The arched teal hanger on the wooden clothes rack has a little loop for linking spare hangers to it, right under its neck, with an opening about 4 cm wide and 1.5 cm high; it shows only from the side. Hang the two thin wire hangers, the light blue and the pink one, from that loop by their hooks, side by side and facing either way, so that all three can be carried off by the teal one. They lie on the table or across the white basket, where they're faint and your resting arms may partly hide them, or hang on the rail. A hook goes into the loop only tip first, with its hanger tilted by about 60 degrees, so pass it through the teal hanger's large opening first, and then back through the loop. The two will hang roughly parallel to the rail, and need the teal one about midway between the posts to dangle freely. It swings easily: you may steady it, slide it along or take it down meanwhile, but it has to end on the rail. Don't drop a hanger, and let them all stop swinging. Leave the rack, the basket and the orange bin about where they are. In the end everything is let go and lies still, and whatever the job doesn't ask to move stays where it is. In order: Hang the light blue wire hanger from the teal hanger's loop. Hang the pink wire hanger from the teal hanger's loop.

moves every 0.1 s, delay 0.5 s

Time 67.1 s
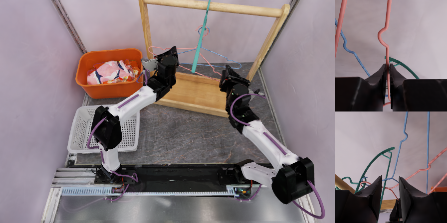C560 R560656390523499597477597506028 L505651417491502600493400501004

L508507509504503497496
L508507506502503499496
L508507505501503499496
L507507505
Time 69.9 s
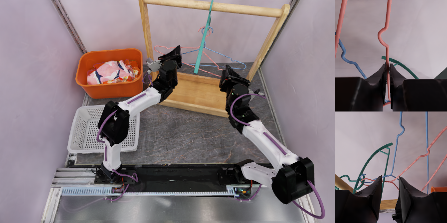C560 R560656390523499597477597506028 L509654422497493600485401492004

hold
hold
hold
hold
L500500499501499499496
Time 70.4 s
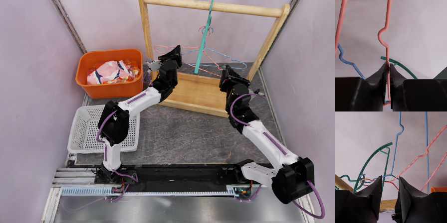C560 R560656390523499597477597506028 L509654422497492600485401492004

L501501499
L502502498502498498496
L503502498503497498496
L503504498503497497496
L504506498503497497496
L507506496503497498496
L508506495503497498496
L507506495
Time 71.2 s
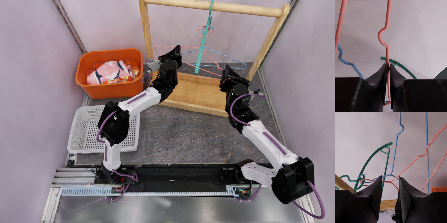C560 R560656390523499597477597506028 L509653422496491600484402491004

L505506496
L503505497500499500524
L503505497500500501524
L504506498500500501521
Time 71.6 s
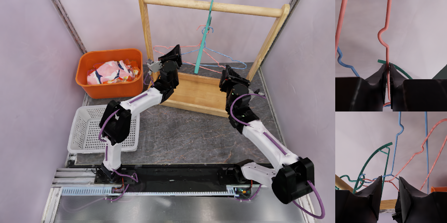C560 R560656390523499597477597506028 L509653423492489599481403487004

L504506498
L505507498
L505509498498501503500
L503510500498501503500
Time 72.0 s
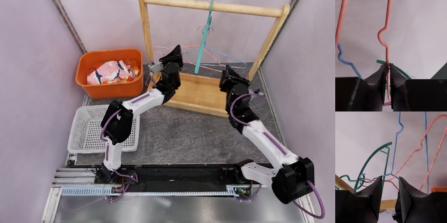C560 R560656390523499597477597506028 L509653422490488599480403486025

L502511492498500503500
L502510483
L502507469
L501496457
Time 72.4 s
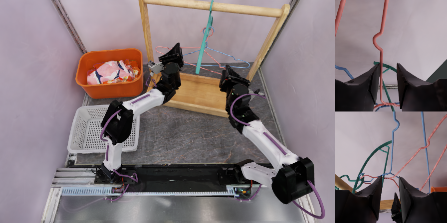C560 R560656390523499597477597506028 L510652422490486599479404485027

L496480464504500497500
L484466466506499494500
L476463471507498493500
L472472472505497495500
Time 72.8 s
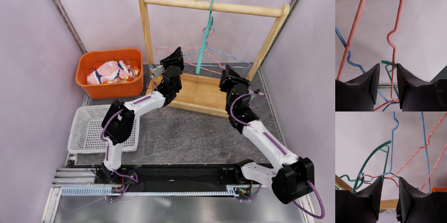C560 R560656390523499597477597506028 L512662419491491599484402490027

L478475480504497496500
L481477484504498496500
L484479486503499496500
L483483486503500497500
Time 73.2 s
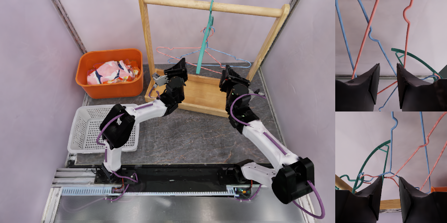C560 R560656390523499597477597506028 L513663408494491599485402490027

L483480487503500497500
L484479487504500496500
L485479489503500496500
L486481489503500497500
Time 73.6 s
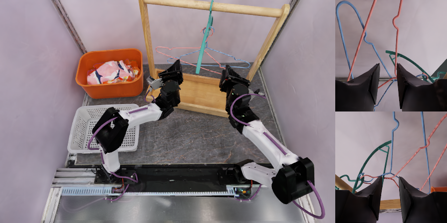C560 R560656390523499597477597506028 L508662404491490599484402489027

L486482490503500497500
L488482491503500497500
L490482493503500497500
L492482495503500497500
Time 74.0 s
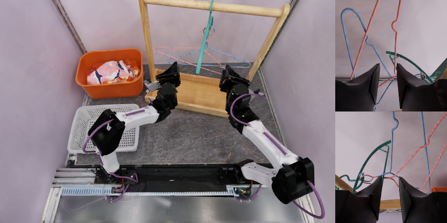C560 R560656390523499597477597506028 L505662401491490599484402489027

L492482495503500497500
L493483496502500497500
L493483496502500497500
L493484496502500498500
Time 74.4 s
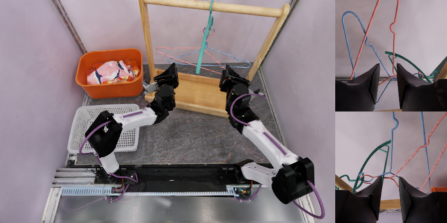C560 R560656390523499597477597506028 L503662400491490599484402488027

L496490498
hold
L502505502
L502506502
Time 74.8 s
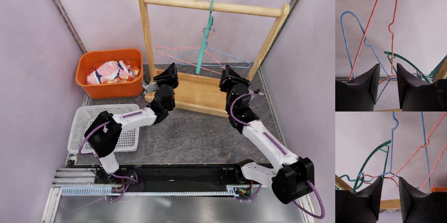C560 R560656390523499597477597506028 L503660399491489599482402487027

L503506502
L503506502
L503505501
L502504501
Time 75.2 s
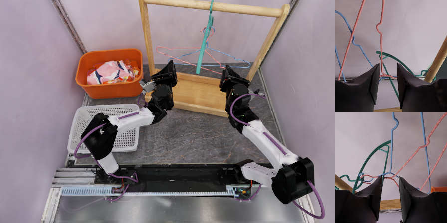C560 R560656390523499597477597506028 L501656398490487599480403485027

L502503501
L502503501
L502503501
L502502501
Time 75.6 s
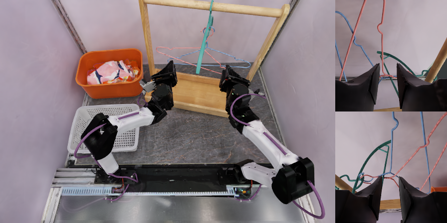C560 R560656390523499597477597506028 L501656398490487599481403486027

L501502501
L501502501
hold
hold
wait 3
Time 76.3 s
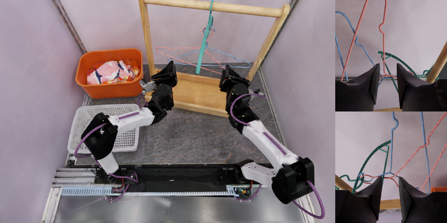C560 R560656390523499597477597506028 L502657398490488599481403486027

hold
hold
hold
hold
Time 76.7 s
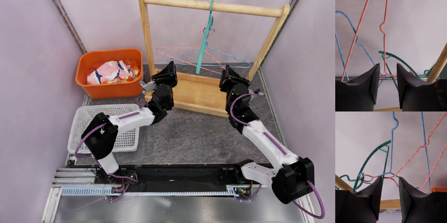C560 R560656390523499597477597506028 L502657398491488599481403486027

hold
hold
hold
hold
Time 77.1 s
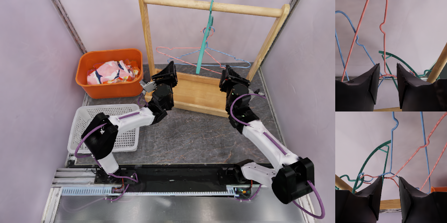C560 R560656390523499597477597506028 L502657398491488599481403486027

hold
hold
hold
hold
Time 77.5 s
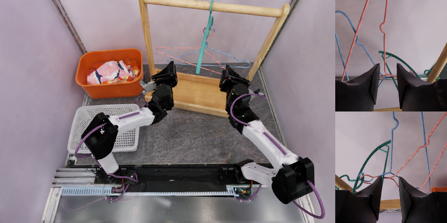C560 R560656390523499597477597506028 L502657398491488599481403486027

done
